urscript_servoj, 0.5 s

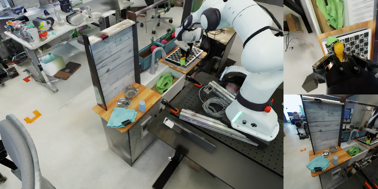R joints -30 73 -12 -67 21 141 53, 568 -455 59, 4 1 -100, 98 -22 3, 26. Camera -13 716 898, 48 -53 -70, -74 -67 0
servoj([-0.5265, 1.2796, -0.2150, -1.1724, 0.3651, 2.4615, 0.9227])
rq_move(178)

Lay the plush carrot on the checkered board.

servoj([-0.5172, 1.3029, -0.2424, -1.1223, 0.3419, 2.4070, 0.9503])
rq_move(255)
